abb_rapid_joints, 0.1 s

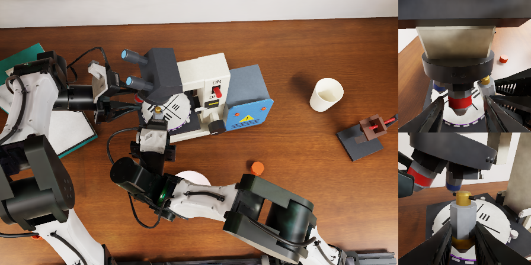R joints 65 125 72 27 70 28, 348 123 149, 98 -11 -14, -12 -99 -6, 24. L joints 13 115 91 -72 68 97, 387 174 198, 14 -92 -36, -99 -16 1, 44. Camera 24 44 888, 37 -3 -93, -4 -100 1
T_ROB_R: MoveAbsJ [65.1,124.6,71.7,26.5,70.0,27.8], vmax, fine, tool0;
T_ROB_R: g_MoveTo 23.8;
T_ROB_L: MoveAbsJ [12.8,115.0,90.6,-72.5,68.0,97.0], vmax, fine, tool0;
T_ROB_L: g_MoveTo 43.8;

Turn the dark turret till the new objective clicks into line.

T_ROB_R: g_MoveTo 13.6;
T_ROB_L: MoveAbsJ [14.0,115.2,91.2,-72.8,67.9,97.9], vmax, fine, tool0;
T_ROB_L: g_MoveTo 43.7;
